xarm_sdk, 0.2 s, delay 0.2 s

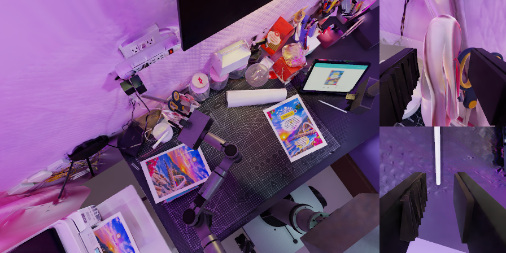R 248 -487 68, -14 -8 -99, 52 -86 0, 25. L 650 270 203, 85 31 -43, 42 -89 18, 45. Camera 423 332 1151, 16 -10 -98, -56 -83 -1
right.set_servo_cartesian([247.6, -487.2, 68.0, -180.0, 9.1, 31.0])
right.set_gripper_position(296)
left.set_servo_cartesian([650.1, 269.6, 202.6, 156.7, -62.3, 46.3])
left.set_gripper_position(531)

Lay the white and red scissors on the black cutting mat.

right.set_servo_cartesian([247.7, -487.2, 68.1, -180.0, 9.1, 31.0])
right.set_gripper_position(286)
left.set_servo_cartesian([650.0, 269.9, 202.6, 156.9, -62.3, 46.2])
left.set_gripper_position(193)
